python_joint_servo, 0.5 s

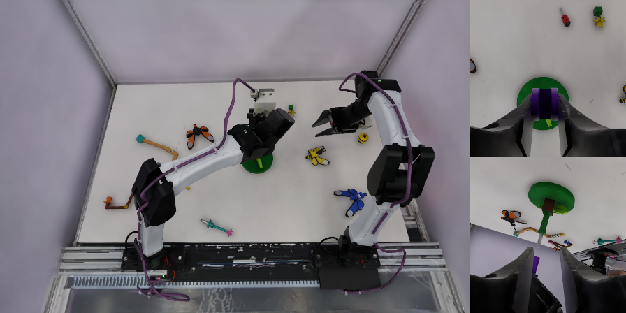R joints -6 107 97 -74 -25 71, 370 -237 183, 14 42 -90, -95 -21 -25, 30. L joints -56 111 100 -34 -45 -36, 363 -45 216, 86 -3 -51, -2 -100 2, 23. Camera -150 17 968, 48 2 -88, -1 -100 -3
right.servo_j([-0.098, 1.863, 1.697, -1.283, -0.438, 1.241])
right.gripper.move(0.030)
left.servo_j([-0.985, 1.932, 1.742, -0.591, -0.777, -0.629])
left.gripper.move(0.023)

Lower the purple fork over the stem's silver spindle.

left.servo_j([-0.983, 1.955, 1.721, -0.587, -0.806, -0.658])
left.gripper.move(0.000)
